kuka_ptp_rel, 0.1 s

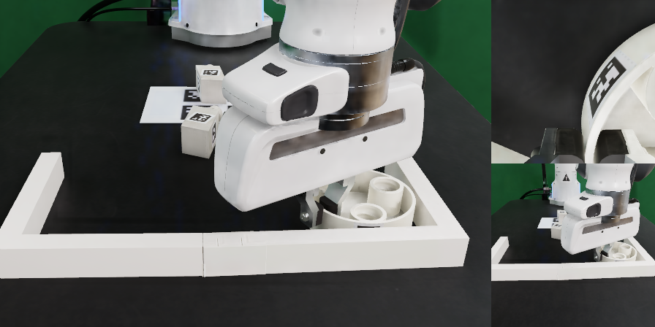R joints 8 43 -4 -107 6 151 18, 621 44 29, 0 0 -100, -45 89 0, 4. Camera 1060 -76 312, -88 10 -47, 11 99 2

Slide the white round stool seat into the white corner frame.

PTP_REL {A1 0.15, A2 0.24, A3 -0.01, A4 0.40, A5 -0.01, A6 -0.20, A7 0.16}
GRIP(0.0)
